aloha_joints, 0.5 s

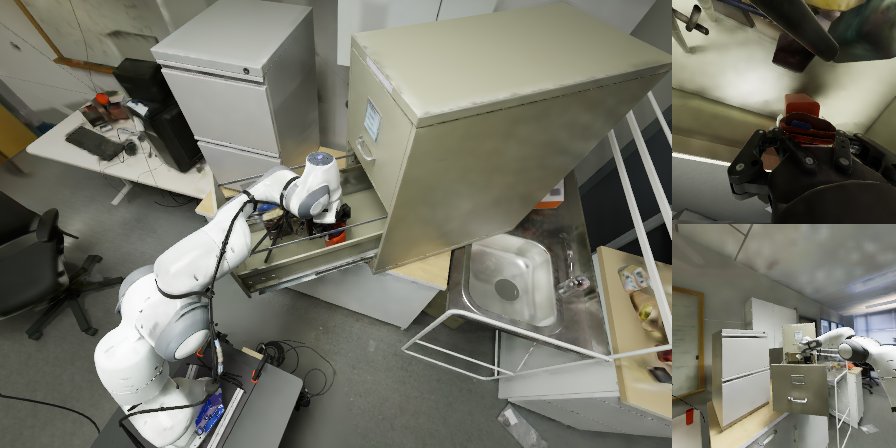R joints -14 21 -5 -81 -5 105 102, 645 -236 373, 1 -11 -99, 87 -49 7, 69. Camera 158 -443 1224, 51 21 -83, 38 -92 0
[-0.252, 0.358, -0.081, -1.418, -0.095, 1.827, 1.788, 0.78]

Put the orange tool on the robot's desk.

[-0.220, 0.268, -0.087, -1.313, -0.135, 1.892, 1.846, 0.33]
